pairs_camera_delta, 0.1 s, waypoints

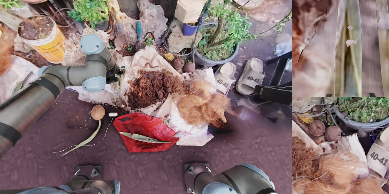R 346 -23 319, -1 -27 96, 100 1 1, 88. L -176 -130 706, 4 17 98, -99 12 2, 41. Camera 735, 0 -25 -97

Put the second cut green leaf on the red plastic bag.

L: position x=+2 y=+0 z=+10 rotation rx=+0.1 ry=+0.0 rz=+0.0 grip=-1
